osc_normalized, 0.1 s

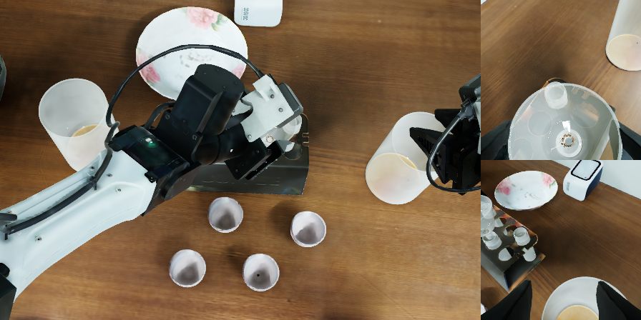R 319 -273 229, 67 55 -49, 62 -79 -4, 44. L 342 -65 168, 46 -64 -61, -85 -53 -9, 66. Camera 4 3 856, 38 -4 -92, 1 -100 4

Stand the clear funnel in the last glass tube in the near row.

[0.000, 0.000, 0.000, 0.000, 0.000, 0.000, 0.09, 0.000, 0.000, 0.004, 0.000, 0.000, 0.000, -0.25]
